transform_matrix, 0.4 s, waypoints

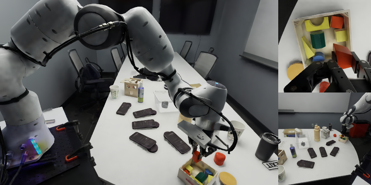R 590 -359 118, -1 0 -100, 6 100 0, 30. Camera 83 -608 653, 52 74 -43, 83 -56 3
matrix: -0.998 0.059 -0.009 0.590 0.059 0.998 -0.001 -0.359 0.009 -0.002 -1.000 0.118; gripper: 0.030

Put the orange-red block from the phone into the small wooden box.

matrix: -0.998 0.058 0.003 0.604 0.058 0.998 0.000 -0.368 -0.003 0.000 -1.000 0.087; gripper: 0.000
